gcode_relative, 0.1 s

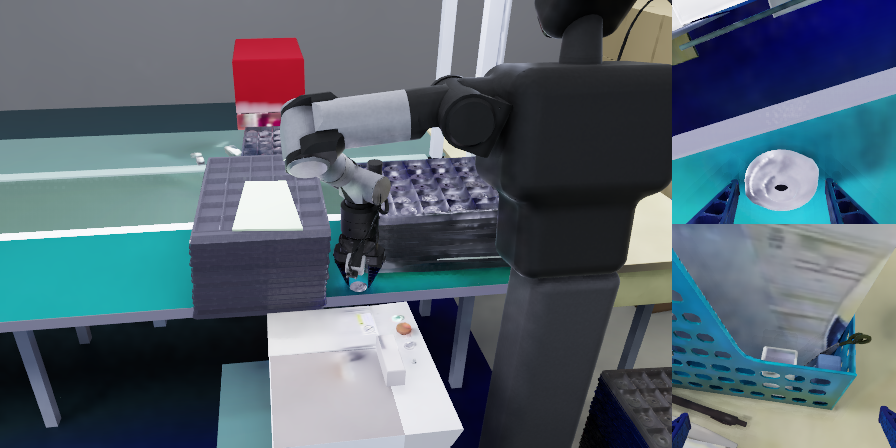R 444 -334 235, 79 19 -58, 26 -97 4, 103. L 197 356 13, 0 0 -100, 30 95 0, 50. Camera -939 559 813, 87 -11 -48, -13 -99 0

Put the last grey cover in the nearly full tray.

T2 G91 G1 X-0.3 Y0.2 Z-0.4 A0.0 B0.0 C0.0 S48.7
